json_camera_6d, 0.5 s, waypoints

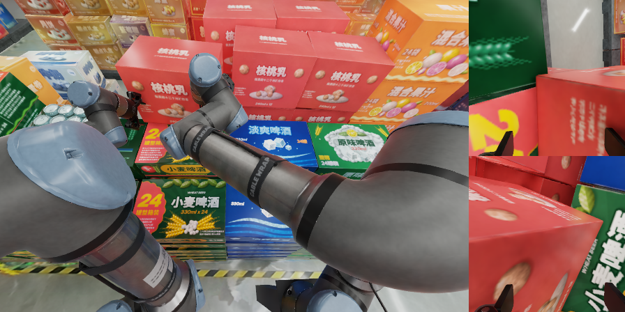R -129 -211 727, -20 -3 98, 22 97 8, 88. L -404 -186 812, 4 -5 100, 10 -99 -5, 87. Camera 1671, 2 -56 -83
{"right": {"position": [-0.129, -0.211, 0.727], "rotation": [0.955, -0.230, 0.186, 0.219, 0.973, 0.077], "gripper": 0.088}, "left": {"position": [-0.404, -0.186, 0.812], "rotation": [-0.995, -0.097, 0.038, 0.095, -0.994, -0.052], "gripper": 0.087}}

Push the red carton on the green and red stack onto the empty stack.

{"right": {"position": [-0.126, -0.218, 0.733], "rotation": [0.956, -0.229, 0.184, 0.219, 0.973, 0.074], "gripper": 0.088}, "left": {"position": [-0.401, -0.191, 0.816], "rotation": [-0.995, -0.092, 0.035, 0.090, -0.995, -0.052], "gripper": 0.088}}
